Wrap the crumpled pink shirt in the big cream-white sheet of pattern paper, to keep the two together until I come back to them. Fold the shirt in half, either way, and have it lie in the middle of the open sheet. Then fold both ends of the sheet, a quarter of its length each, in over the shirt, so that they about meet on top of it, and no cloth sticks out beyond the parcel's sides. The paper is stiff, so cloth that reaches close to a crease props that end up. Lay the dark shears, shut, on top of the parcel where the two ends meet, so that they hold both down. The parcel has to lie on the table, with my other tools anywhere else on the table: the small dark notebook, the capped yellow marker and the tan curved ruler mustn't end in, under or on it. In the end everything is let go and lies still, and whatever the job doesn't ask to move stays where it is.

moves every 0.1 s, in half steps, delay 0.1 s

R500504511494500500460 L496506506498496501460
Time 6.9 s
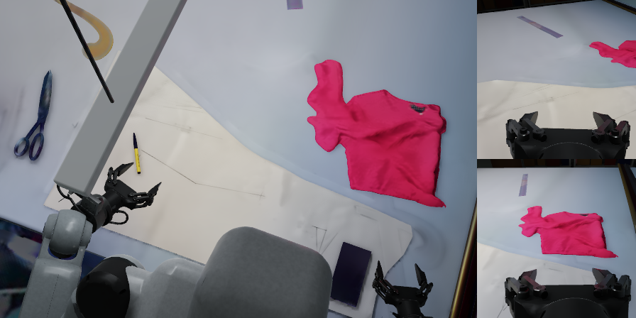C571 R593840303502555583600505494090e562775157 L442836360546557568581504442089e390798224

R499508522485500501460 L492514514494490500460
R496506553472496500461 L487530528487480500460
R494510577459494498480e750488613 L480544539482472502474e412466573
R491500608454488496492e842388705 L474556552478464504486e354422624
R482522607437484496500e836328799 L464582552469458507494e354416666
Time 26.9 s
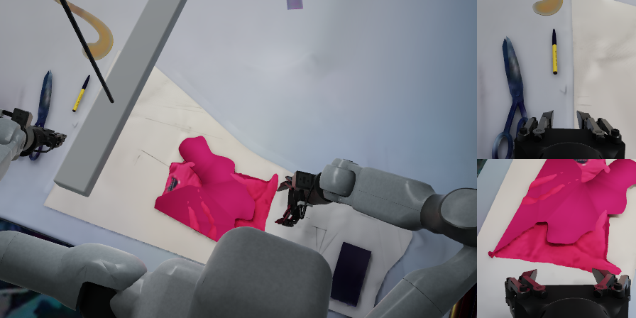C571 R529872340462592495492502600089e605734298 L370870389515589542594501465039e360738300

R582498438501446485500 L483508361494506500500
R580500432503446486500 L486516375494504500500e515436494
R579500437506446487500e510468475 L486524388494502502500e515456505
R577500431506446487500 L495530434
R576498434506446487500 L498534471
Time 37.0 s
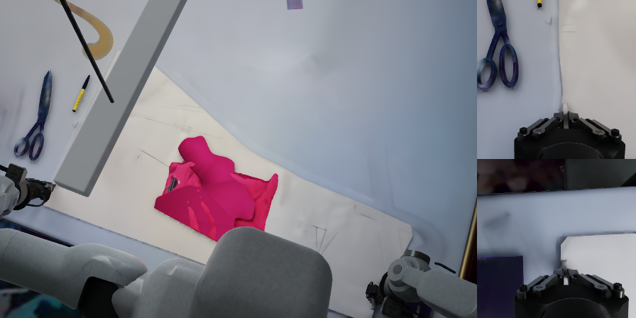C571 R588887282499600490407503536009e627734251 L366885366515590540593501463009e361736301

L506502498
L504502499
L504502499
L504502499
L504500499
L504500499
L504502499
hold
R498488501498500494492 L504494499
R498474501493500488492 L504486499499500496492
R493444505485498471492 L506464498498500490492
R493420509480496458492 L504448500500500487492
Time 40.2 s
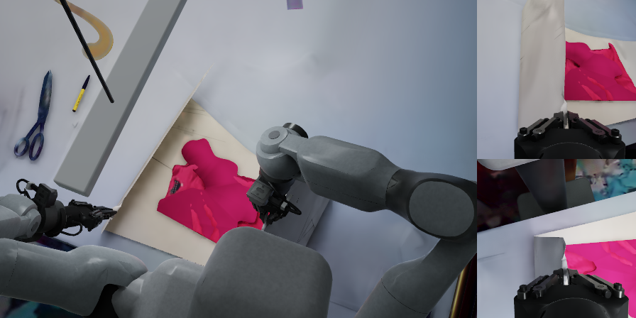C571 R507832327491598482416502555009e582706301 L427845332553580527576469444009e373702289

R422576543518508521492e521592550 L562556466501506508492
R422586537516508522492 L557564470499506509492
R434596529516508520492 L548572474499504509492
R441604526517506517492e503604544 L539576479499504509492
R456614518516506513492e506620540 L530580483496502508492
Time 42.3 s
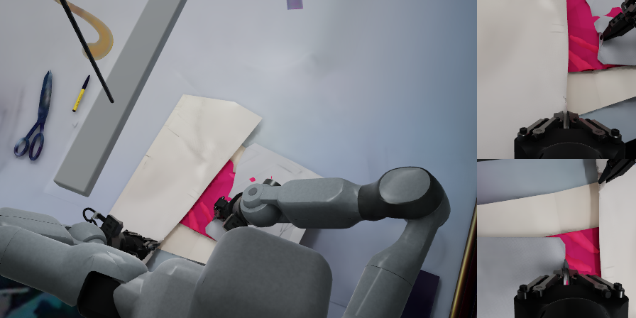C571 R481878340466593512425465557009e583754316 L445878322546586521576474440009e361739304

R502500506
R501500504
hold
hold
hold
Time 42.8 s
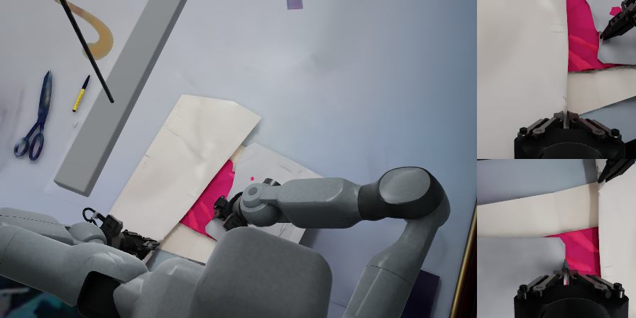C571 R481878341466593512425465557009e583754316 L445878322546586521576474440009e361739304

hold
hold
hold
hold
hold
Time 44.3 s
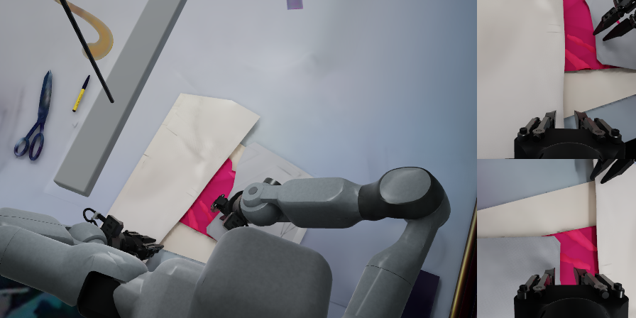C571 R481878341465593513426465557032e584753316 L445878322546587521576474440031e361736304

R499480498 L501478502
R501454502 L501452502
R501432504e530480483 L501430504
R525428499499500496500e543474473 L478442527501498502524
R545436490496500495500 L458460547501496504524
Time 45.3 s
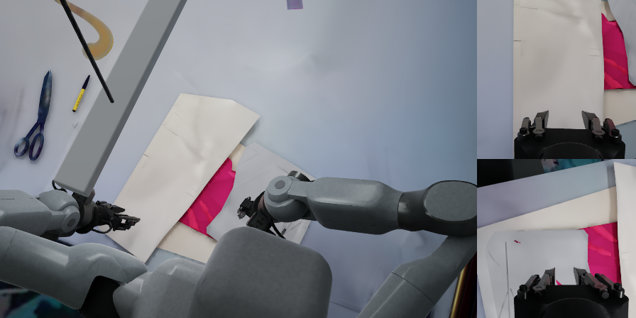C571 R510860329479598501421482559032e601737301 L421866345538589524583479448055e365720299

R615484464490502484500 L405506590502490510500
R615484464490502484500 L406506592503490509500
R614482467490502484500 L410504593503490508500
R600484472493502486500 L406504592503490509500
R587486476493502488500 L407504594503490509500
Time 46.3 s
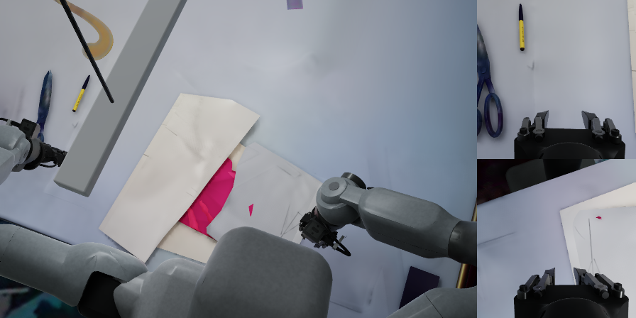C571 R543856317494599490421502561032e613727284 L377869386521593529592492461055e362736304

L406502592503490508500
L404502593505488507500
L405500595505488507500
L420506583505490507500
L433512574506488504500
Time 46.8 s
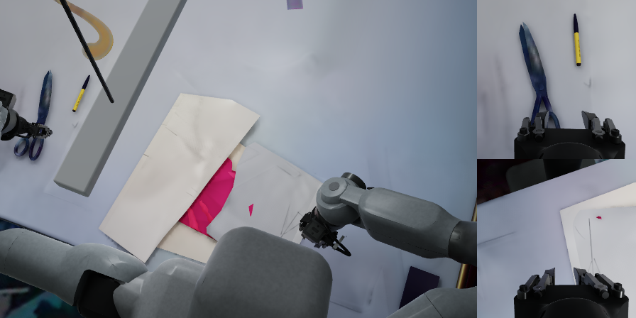C571 R543856317494599490421502561032e613727284 L354872407512594531594499467055e362759307

L462520542503492501500
L487520517
L495512504
L500506500
hold
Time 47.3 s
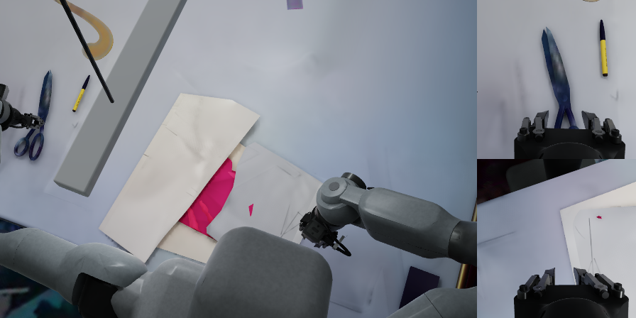C571 R543856317494599490421502561032e613727284 L350875412510594532596500471055e365771310

hold
L501508504
L502518506
L504532505500498500500
L504540505
L501534504
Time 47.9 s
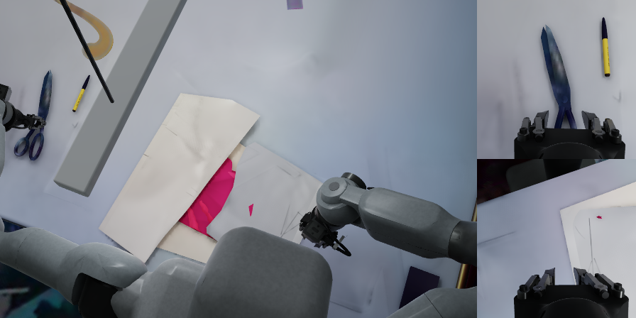C571 R543856317494599490421502561032e613727284 L350881413510594533596500471055e366775312

L501524502
L498514501
L500512500
L500508500500498500460
L500504500500498500460
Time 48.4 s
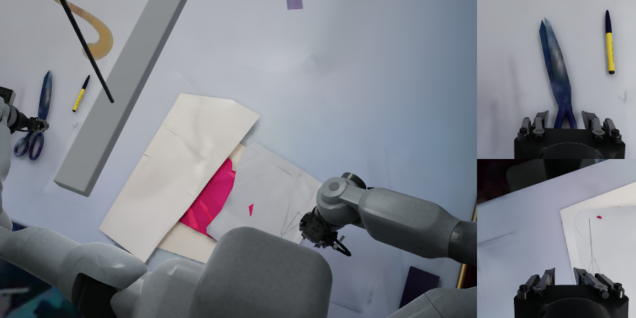C571 R543856317494599490421502561032e613727284 L350885414510594533596500472045e368778313

L500500500500500500460
L500500500500500500474
L500500500500500500474
L500502500500500500473
hold
Le500492504
Le500492504
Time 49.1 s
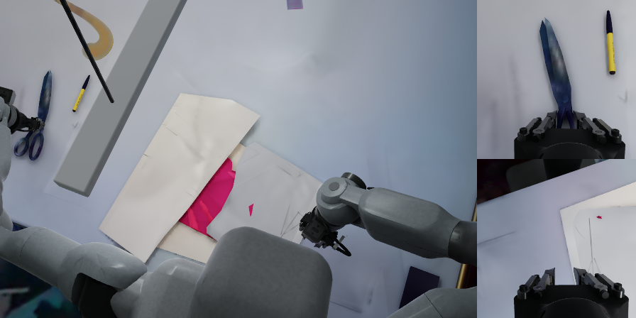C571 R543856317494599490421502561032e613727284 L350885414510594533596500473027e368778313

hold
hold
hold
L502490499
L502478499
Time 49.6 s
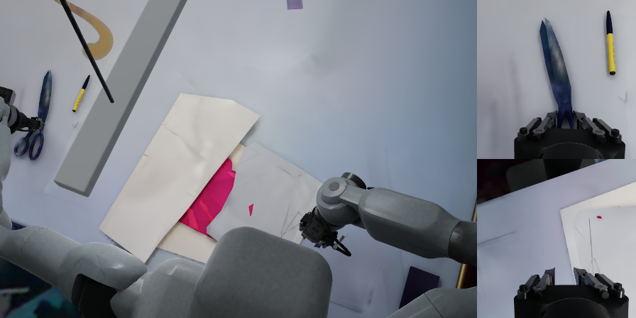C571 R543856317494599490421502561032e613727284 L350885414509594533596500472027e367776313

L500448500
L496422506
L507412506
L523422500
L555446488502522499490
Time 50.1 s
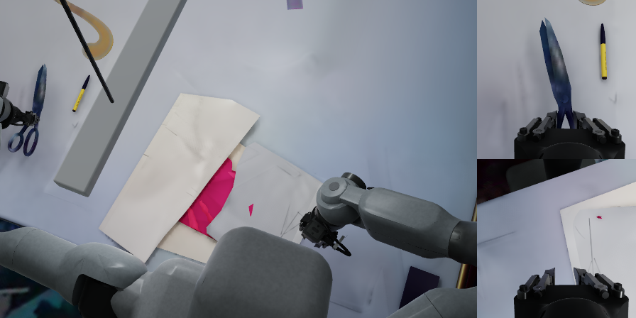C571 R543856317494599490421502561032e613727284 L352870412509594532596500473027e363766309

L576462481502542499490
L596480471500546500490
L605492466500546500490
L613496465499548498490
L612496463499546498490
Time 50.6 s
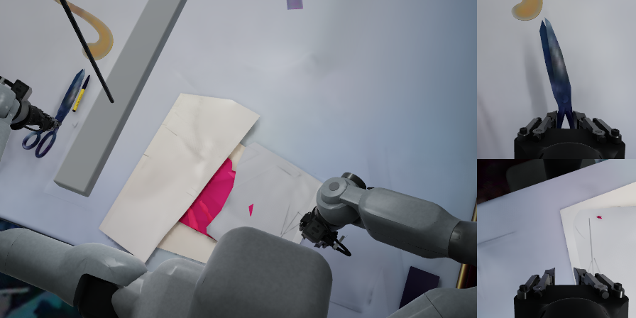C571 R543856317494599490421502561032e613727284 L376866405521594526578500438027e361757307

L609492466502546499490
L611492466502548499490
L613492465499546498490
L615490471501546497490
L618488474503546497490
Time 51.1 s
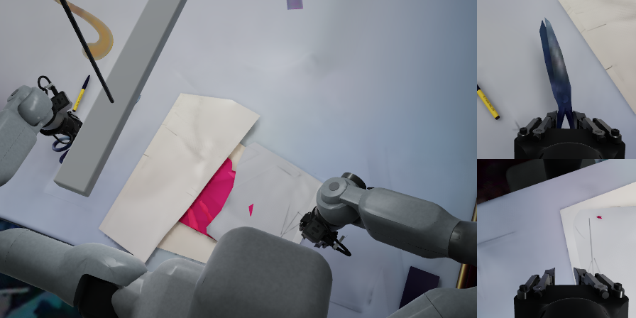C571 R543856317494599490421502561032e613727284 L405867393530595513542500409027e362759307

L617488472501546497490
L619488469501546497490
L617488472502546495490
L617488472502548495490
L615490471503546497490e527570522
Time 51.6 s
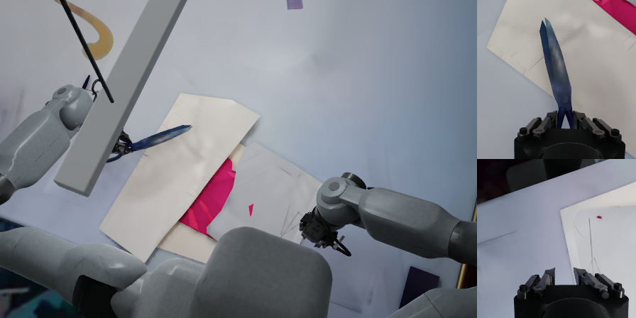C571 R543856317494599490421502561032e613727284 L430866385533594501505499400027e365769311

L616490468501546497490e534570528
L616488468500546496490
L615488471501546497490
L614490467501546497490
L615490466500548496490
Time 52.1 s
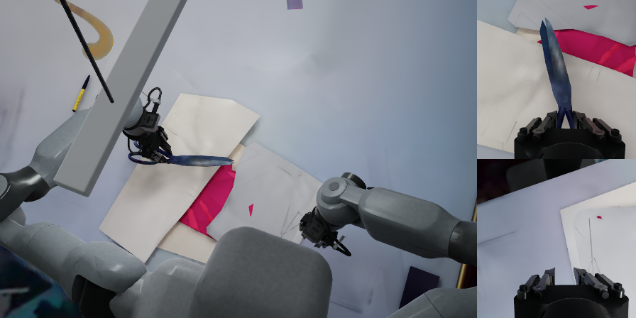C571 R543856317494599490421502561032e613727284 L457866375531594487464499407027e376785320

L612492468501548497490
L610492468501546497490
L609492466501546497490e571512566
L587506475502536499490e557496558
L562520484500526500490
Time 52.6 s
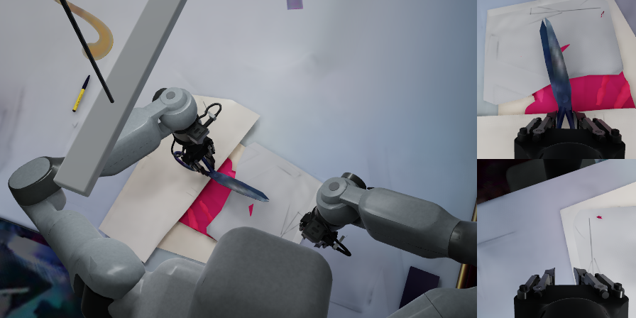C571 R543856317494599490421502561032e613727284 L484866366525594476430500428028e391793332

L527538492500514500490
L508546499
L496542501e500484513
L499534498e502478516
L497520503
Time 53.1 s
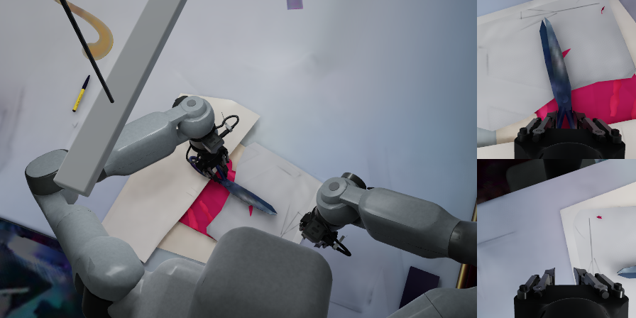C571 R543856317494599490421502561032e613727284 L488877365523594475426500433028e396794337

L496516506
L497508503500500500529
L499504503498500501529e501488508
L498502501498500501525e501488508
L499498503500500500508
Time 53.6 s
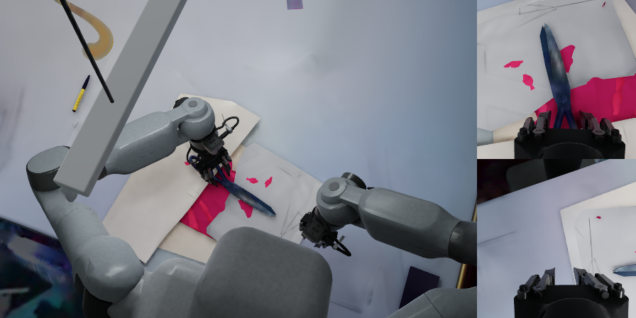C571 R543856317494599490421502561032e613727284 L488879365523594475426500432054e397792338

L498498501
hold
hold
hold
hold
hold
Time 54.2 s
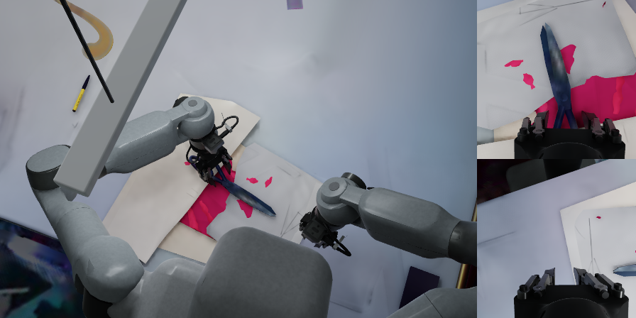C571 R543856317494599490421502561032e613727284 L487879366523594475426500432055e396791338

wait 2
L500490500
L500478500
L498450501
L497428503e485458512
L474430516e470446507
L445444524
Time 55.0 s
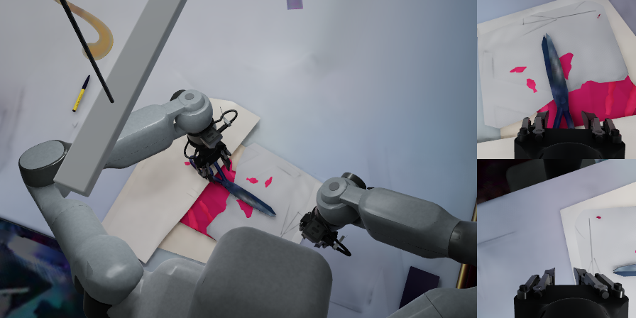C571 R543856317494599490421502561032e613727284 L486866366524594475426501433055e392785338

L410466533
L398478542
L386484548
L386484548
L386482548e461458474
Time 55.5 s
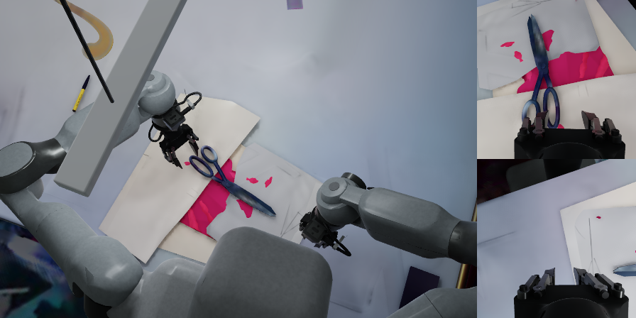C571 R543856317494599490421502561032e613727284 L457859376523594474425500433055e380775332

L386482548e468460478
L394488543
L409490536
L439492525
L460494519
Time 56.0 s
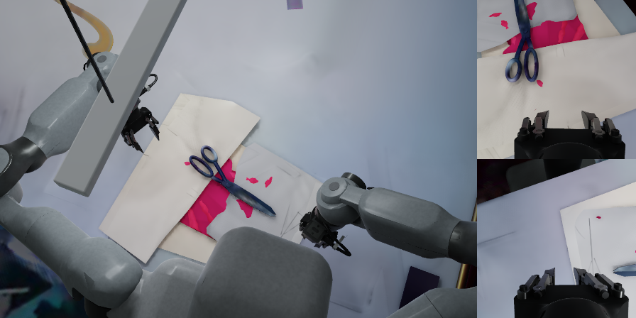C571 R543856317494599490421502561032e613727284 L436857384523594474426500433055e375769328

L484498510
L494498507
L499498503
hold
hold
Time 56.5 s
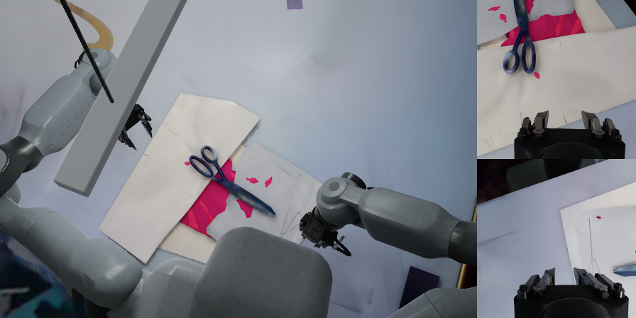C571 R543856317494599490421502561032e613727284 L434856385523594474426500433055e374769328

hold
hold
hold
hold
hold
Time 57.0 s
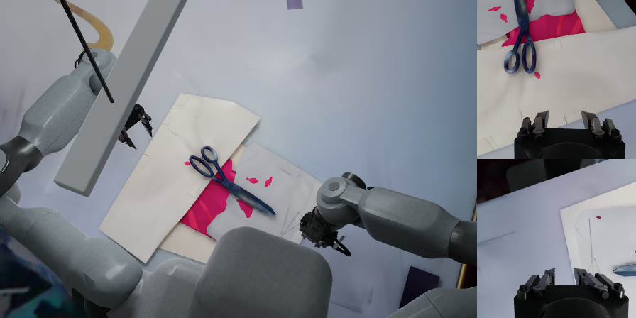C571 R543856317494599490421502561032e613727284 L434856386523594475426500433055e374769328

hold
hold
hold
hold
hold
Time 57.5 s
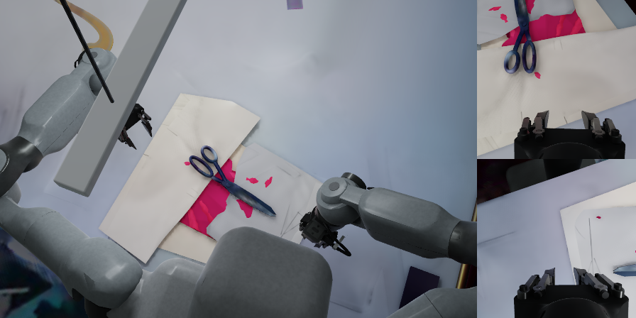C571 R543856317494599490421502561032e613727284 L434856386523594475426500433055e374769328

done
